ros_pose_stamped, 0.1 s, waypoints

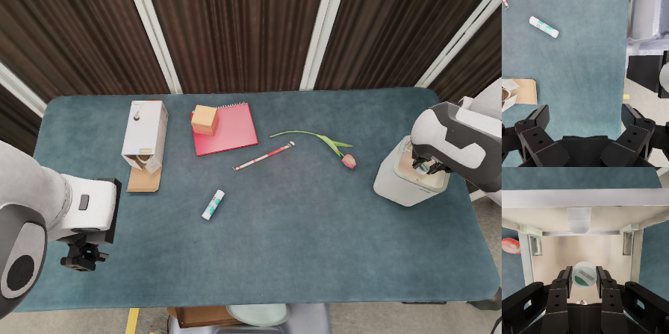R 517 -475 168, 0 -1 -100, -48 -88 1, 28. L 333 248 318, 1 0 -100, -100 -1 -1, 85. Camera 223 -26 866, 40 0 -92, -2 -100 -1
right_pose: {position: {x: 0.5171, y: -0.4749, z: 0.1684}, orientation: {x: 0.969, y: -0.248, z: 0.004, w: 0.006}}
right_gripper: {position: 0.0279}
left_pose: {position: {x: 0.3332, y: 0.2483, z: 0.3182}, orientation: {x: -0.711, y: 0.703, z: -0.003, w: 0.001}}
left_gripper: {position: 0.0849}

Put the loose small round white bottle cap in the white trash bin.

right_pose: {position: {x: 0.5138, y: -0.4714, z: 0.1724}, orientation: {x: 0.969, y: -0.246, z: -0.001, w: 0.002}}
right_gripper: {position: 0.0001}
